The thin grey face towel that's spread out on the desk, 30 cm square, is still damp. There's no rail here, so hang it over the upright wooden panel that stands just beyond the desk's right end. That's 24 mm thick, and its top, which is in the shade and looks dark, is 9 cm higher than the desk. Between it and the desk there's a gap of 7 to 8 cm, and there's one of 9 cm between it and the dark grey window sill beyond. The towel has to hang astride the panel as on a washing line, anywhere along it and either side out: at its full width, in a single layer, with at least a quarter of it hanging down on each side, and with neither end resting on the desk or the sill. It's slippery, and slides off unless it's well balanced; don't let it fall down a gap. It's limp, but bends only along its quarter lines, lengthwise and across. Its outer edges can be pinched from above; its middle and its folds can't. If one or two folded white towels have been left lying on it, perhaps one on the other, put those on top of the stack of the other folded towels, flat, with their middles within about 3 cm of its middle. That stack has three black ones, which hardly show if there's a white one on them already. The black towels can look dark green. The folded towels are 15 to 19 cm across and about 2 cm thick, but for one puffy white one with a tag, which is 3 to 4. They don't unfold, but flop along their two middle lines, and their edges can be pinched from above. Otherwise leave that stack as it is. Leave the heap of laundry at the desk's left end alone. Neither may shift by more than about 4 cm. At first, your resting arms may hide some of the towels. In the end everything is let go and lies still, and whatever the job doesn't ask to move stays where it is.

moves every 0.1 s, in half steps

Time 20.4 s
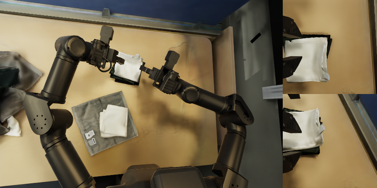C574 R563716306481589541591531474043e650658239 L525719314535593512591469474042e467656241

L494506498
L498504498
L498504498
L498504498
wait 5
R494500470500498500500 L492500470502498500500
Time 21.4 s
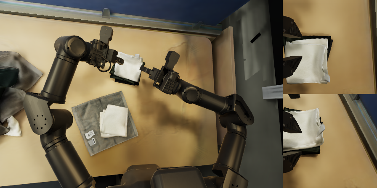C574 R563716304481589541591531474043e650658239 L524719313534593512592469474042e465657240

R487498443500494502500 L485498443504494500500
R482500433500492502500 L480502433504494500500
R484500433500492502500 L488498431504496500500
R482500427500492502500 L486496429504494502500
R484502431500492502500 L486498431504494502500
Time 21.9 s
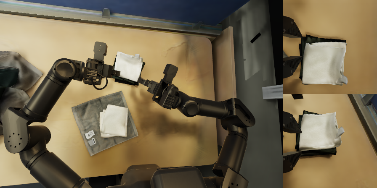C574 R559715288477589540592533480043e654660236 L519719297533593517594471480042e447663226

R484504431498492502500 L488498431504496500500
R486504431498492502500 L486498429504494500500
R484504433500492504500 L484498435504494500500
R486508435500492502500e506500496 L486500433504496500500
R486512433500492502500e502498500 L486502431504494502500
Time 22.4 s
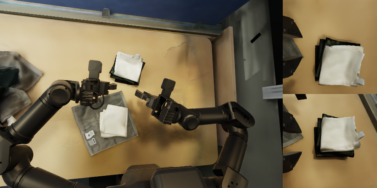C574 R556716272473588538593535486043e656663234 L514720281531593521595472485042e434662209

R487508439502494502500 L486504433504494502500
R485512439500494502500 L488506433504496500500
R484520437498492502500 L484508431504494500500
R485520439498492502500 L484510433504494502500
R487522441498494502500e490508503 L486512433504494502500
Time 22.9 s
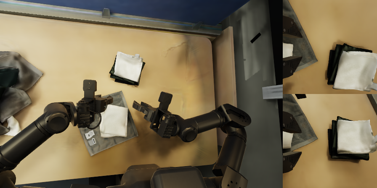C574 R553719257469588538593537490043e655666234 L510722265529592527596473490042e426655192

R483526441500494502500e486510505 L486516431504494500500
R485524445500492502500 L486518429502496500500
R487528443498492500500 L486520429500496502500
R487528447500494502500 L486522431502494502500
R485528447498494502500 L490520434502494500500
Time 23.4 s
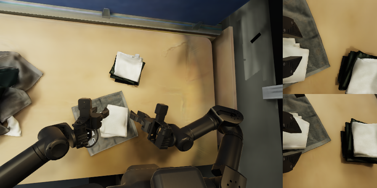C574 R550725245466587537592538495043e652670233 L505727249527591532596474494042e422643177

R492522462e488506505 L495514454
R492516472498496500500e486500509 L496510464500498500500
R493512476 L494508468
R493512476502496502500 L496510464500496500500
R493512476 L496508472
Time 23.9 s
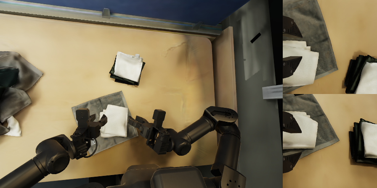C574 R548729239465586536592539497043e650672234 L503729240525591533597474497042e423636170

R495510480 L499506476
R493508482e489494511 L497504482
R495506486498498500500e489488513 L497504484500498500500
R495504488 L499504484
R495504490 L499504484
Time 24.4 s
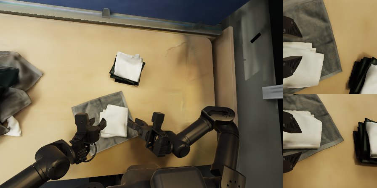C574 R548730236465587535592539498043e648672235 L503731236525591533597474498042e423633167

R495504488500498502500 L499502488502498500500e504482496
R496504492 L500502494
R498502496e494492506 L504500494
Re494492506
L502496502
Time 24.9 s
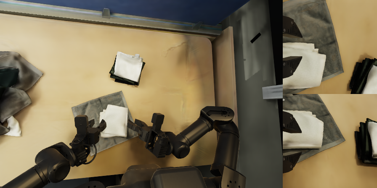C574 R548731234464587535592539498043e647672235 L502731235524591534597474499042e423631167

R496500498 L502496504
R496500498 L502496502
L500498502
hold
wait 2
R492526500500500494500 L510528499500500504500
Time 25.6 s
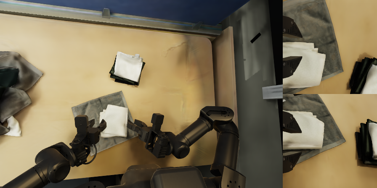C574 R547732234464587535592539498043e646673236 L502732236524591535597475498042e423633168

R484546499502500492500 L518548497500500508500
R484548495500500492500 L523552487496500504500
R490542495498500492500 L515544489496500504500
R494536498 L512538493
R496530496 L512532493498500502500
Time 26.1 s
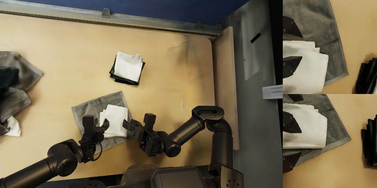C574 R544741234469588535594534499043e639677236 L506742235519592535598480498042e422645175

R496526496500500496500e476498509 L508526494
R496518498e477490515 L506520494
R496512502 L502518494
R498514502 L502518496
R500516500 L504518496
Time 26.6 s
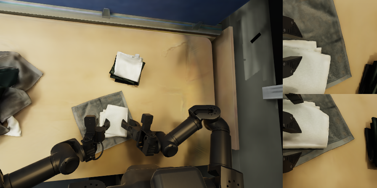C574 R542745234470589535594533499043e636677238 L507746235519592535598480498042e422649178

R500516498 L504518496
R500514500e488494507 L502516496
R500508500500500500460e490490509 L500510496498500502460
R502504502500500498460 L500506496498500502460
R500502502500500500466 L498504496498500502465
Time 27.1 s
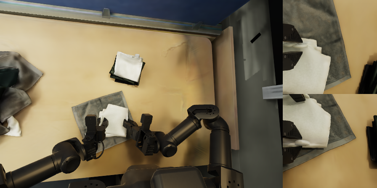C574 R543747234470589535595532498013e634676239 L507747236518592536598482499015e423651178

R500502500500500500485 L497504488496500500481
R500502496500498500492 L507504486496502498491e500510504
R500500498500498500492 L507502486496502498491
R500498498500498500492 L507504486496502498491e500510506
L507504488e500510506
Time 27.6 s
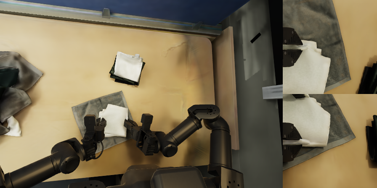C574 R543747234470589535595532498010e635676239 L506747236517592535598482499009e422650178

L507504488e500510506
L507504488e500510506
L507502490e500510506
L505502490e500510508
L505502490e500510508
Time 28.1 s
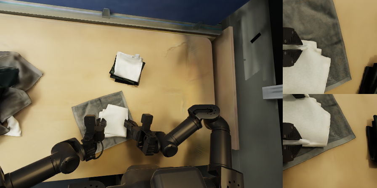C574 R543747233470589535595532499010e635676239 L506747235518592535598482499009e422650178

L506502492e500510508
L506502492e500510508
L506502492e500510508
L506502492e500510508
L506502494e500510508
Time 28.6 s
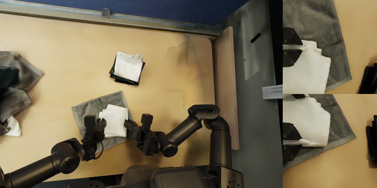C574 R543747233470589535595532499010e635676239 L506747235518592535598482499010e422650178

L506502494e500510508
L506502494e500510508
L506502494e500510508
L506502494e500510508
L506502494e500510508
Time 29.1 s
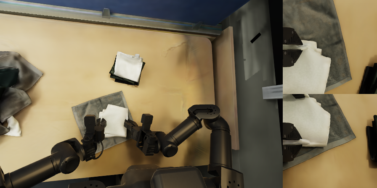C574 R543747233470589535595532499010e635675239 L506747235518592535598482499010e422650178

R496480498500500502492 L510480493498502496491
R490460499500500506492 L514460495498502494491
R491446511500502506492 L517442511502502494491
R497442520500504504492 L515438525502502494491
R508436540502506502492 L513432547504504494491
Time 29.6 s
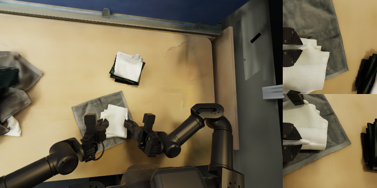C574 R541736235467588534593536498010e636671240 L510737236523592531597476498010e422646177

R515432555502506502492 L512428565504506496491
R518428565502508502492e533430514 L508426576506504498491
R516426567502508502492e531428512 L508424580506504496491
R516426565504508500492 L508426578506504496491
R518426567504508502492 L508426580506504498491
